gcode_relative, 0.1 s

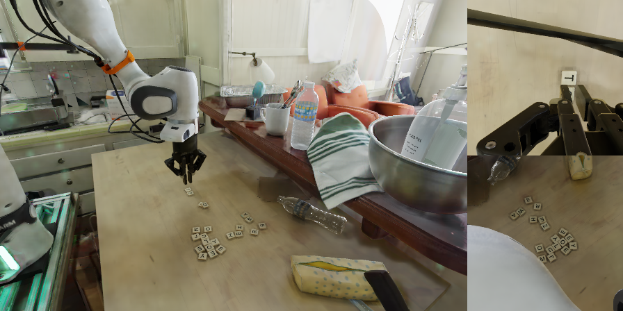R 445 50 50, -2 2 -100, 99 12 -1, 14. Camera 300 -608 472, 38 81 -45, 91 -42 1

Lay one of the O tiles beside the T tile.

G91 G1 X3.6 Y-15.1 Z1.6 A-0.1 B-0.1 C-0.4 S32.0
